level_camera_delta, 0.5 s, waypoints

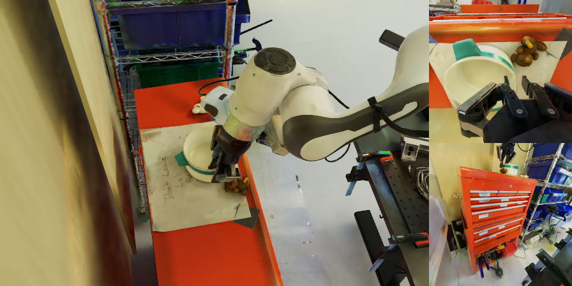R 4 924 585, -30 95 -5, 17 0 -99, 31. Camera 1296, 0 81 58, 100 0 0

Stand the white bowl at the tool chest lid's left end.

R500500500500500500469
